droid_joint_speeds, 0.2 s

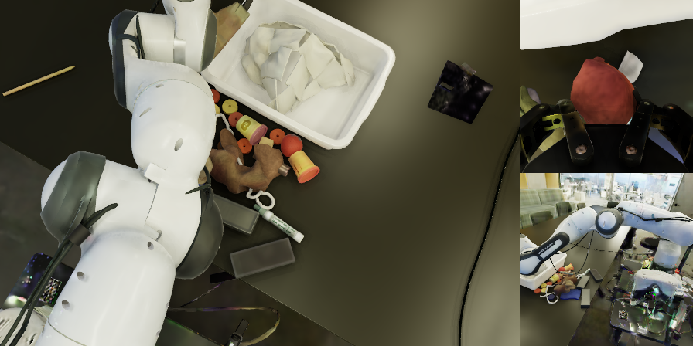R joints 6 84 29 -50 -27 149 -53, 776 339 55, 26 28 -92, -96 21 -21, 60. Camera 286 -114 1029, 25 14 -96, 48 -88 0

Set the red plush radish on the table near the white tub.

[-0.01, 0.00, 0.02, 0.01, 0.00, -0.03, -0.02, 0.16]
